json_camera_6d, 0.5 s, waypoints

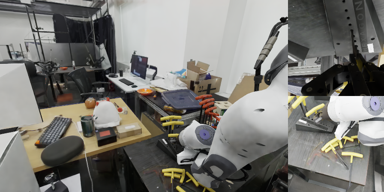R 190 257 792, -6 36 93, -100 2 -7, 9. Camera 618, 1 -93 -36
{"arm": {"position": [0.190, 0.257, 0.792], "rotation": [0.047, 0.931, -0.361, -0.997, 0.022, -0.075], "gripper": 0.009}}

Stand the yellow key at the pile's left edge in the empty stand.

{"arm": {"position": [0.189, 0.257, 0.791], "rotation": [0.053, 0.928, -0.368, -0.996, 0.024, -0.083], "gripper": 0.022}}
